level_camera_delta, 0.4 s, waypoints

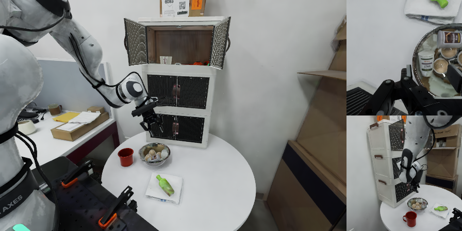R -83 411 704, 44 87 -23, -90 43 -10, 55. Camera 625, 1 39 92, 100 -2 0

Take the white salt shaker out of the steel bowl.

R497557519468508472499
